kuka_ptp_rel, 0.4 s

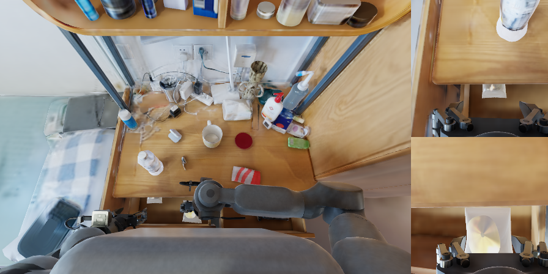R joints -37 60 -55 113 122 -4 71, 128 48 -32, -11 25 -96, -3 -97 -25, 71. L joints 131 -27 -28 -141 -68 20 -50, 130 258 73, 37 0 -93, 1 -100 0, 89. Camera 113 -7 834, 38 0 -93, 1 -100 0

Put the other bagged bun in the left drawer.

R: PTP_REL {A1 1.98, A2 6.99, A3 -6.39, A4 -9.09, A5 -3.33, A6 4.14, A7 2.11}
R: GRIP(70.0)
L: GRIP(89.4)
